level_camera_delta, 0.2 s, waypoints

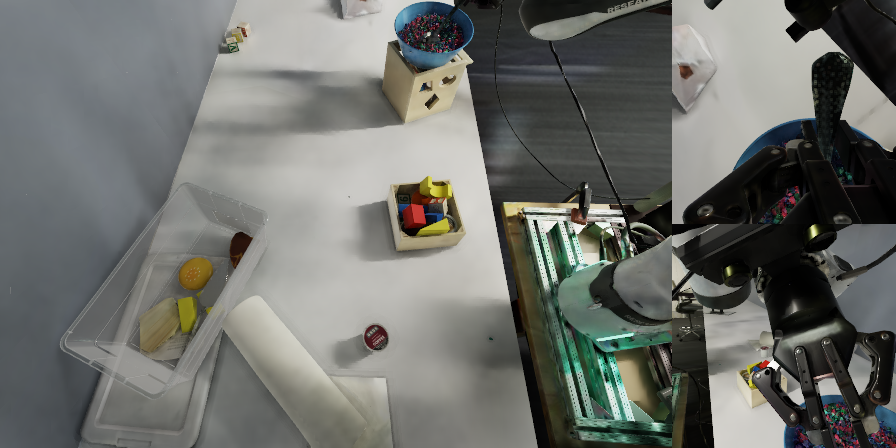R 266 379 735, 7 72 69, 75 42 -51, 21. Camera 627, -2 89 45, 100 2 0

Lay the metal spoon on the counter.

R500500500500500500479
